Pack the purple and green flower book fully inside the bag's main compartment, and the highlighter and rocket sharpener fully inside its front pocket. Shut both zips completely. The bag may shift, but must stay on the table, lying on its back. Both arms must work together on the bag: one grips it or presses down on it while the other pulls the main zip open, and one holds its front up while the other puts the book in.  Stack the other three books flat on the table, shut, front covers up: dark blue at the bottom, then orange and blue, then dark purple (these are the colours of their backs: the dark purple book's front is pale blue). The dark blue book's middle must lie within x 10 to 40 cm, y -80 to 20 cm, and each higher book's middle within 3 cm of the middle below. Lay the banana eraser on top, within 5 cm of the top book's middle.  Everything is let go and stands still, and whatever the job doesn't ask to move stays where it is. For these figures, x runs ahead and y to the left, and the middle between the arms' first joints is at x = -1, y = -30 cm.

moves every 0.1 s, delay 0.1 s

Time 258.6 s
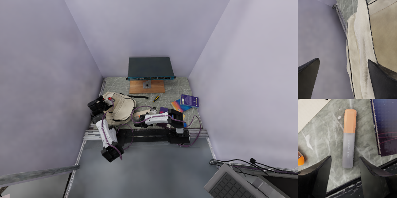C559 R509729326531574560590498456046 L399690359498538593559575470080

R498521501501497501500
R499521502501497500500
R499519502501497500500
R500518502501497499500
R501518501501497499500
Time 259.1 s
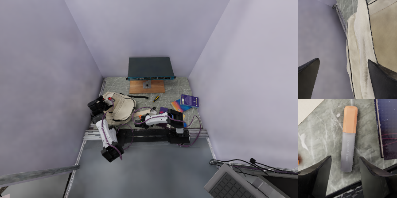C559 R509733326528575560591499458046 L399690359498538593559575470080

R501519502
R502520502
R502518502501499498500
R502515502501499497500
R502512501501499497500
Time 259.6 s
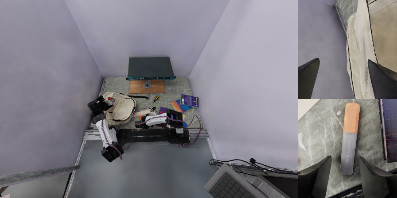C559 R509737326527575560591500459046 L399690359498538592559575471080

R503511501
R503510502
R502509502
R503508501
R503506501502499499460
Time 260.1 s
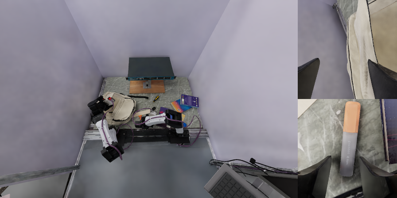C559 R509738326528575560591498459046 L399690359497538592559575471080

R502502502502499500460
R500500502502499500468
R499499501501500500478
R499499500500500500478
R499499500500500500479
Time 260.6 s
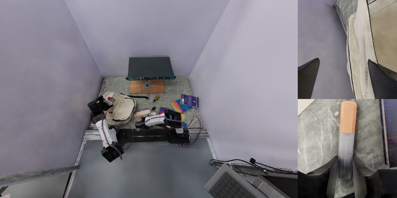C559 R510740326528574561592498460022 L399690359497538592559575471080

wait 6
R499480500
R499461500
R488446502502494500490
R478437504504489501490
R469443506506483501490
R466454507507480500490
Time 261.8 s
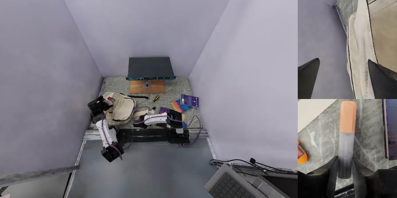C559 R504729327525573564594499465022 L399690359497538592559575471080

R475468506506483499490
R472473508506482499490
R465474509507480499490
R465477508506482501490
R460477508507481502490
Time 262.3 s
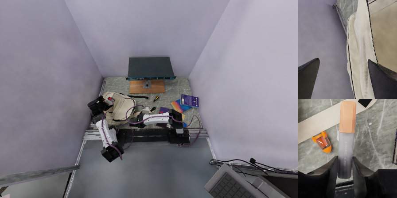C559 R494718329512569572599498486022 L399690359497538592559575471080

R457479508507480501490
R461481508506483502490
R456479509507481503490
R454477509508479503490
R459479508507482503490
